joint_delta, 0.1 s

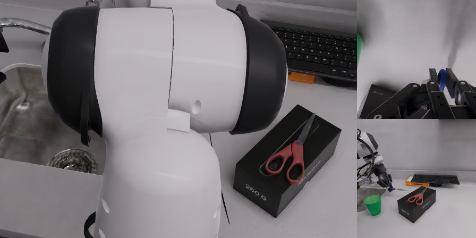R joints -15 16 27 -119 -36 121 125, 555 20 62, -3 -41 -91, 100 -2 -2, 14. Camera -196 -78 885, 65 11 -75, 17 -99 0

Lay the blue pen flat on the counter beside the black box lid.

R508532495509481528515486
